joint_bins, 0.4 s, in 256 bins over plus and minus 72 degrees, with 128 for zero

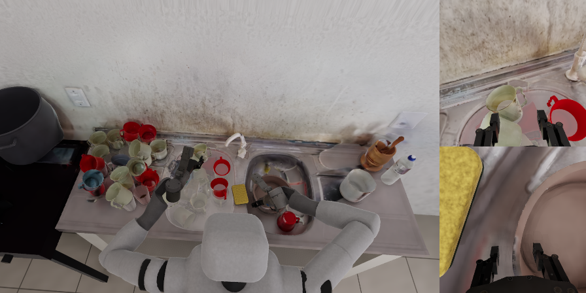R joints 83 48 -115 -103 105 36 -25, 430 -137 64, 30 22 -93, 59 -81 0, 44. L joints -19 45 25 -118 -64 38 30, 545 182 272, 90 -24 -37, -25 -97 0, 49. Camera -117 42 1316, 57 2 -82, 7 -100 2

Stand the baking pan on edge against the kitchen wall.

125 126 127 131 126 125 129 0 128 128 128 128 128 128 128 176
